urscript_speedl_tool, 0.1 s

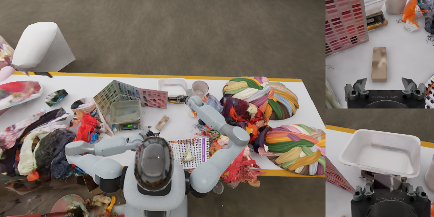R 176 1173 780, -19 75 63, 96 1 28, 59. L -37 1248 517, 40 71 58, 82 0 -57, 82. Camera 1378, 2 87 50, 100 -2 0

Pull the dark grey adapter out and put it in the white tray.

speedl(in_tool([0.113, -0.003, 0.093, -0.19, -0.08, 0.27]), a=5) # right
rq_move(151) # right
speedl(in_tool([0.000, 0.001, -0.033, 0.00, 0.00, 0.00]), a=5) # left
rq_move(45) # left
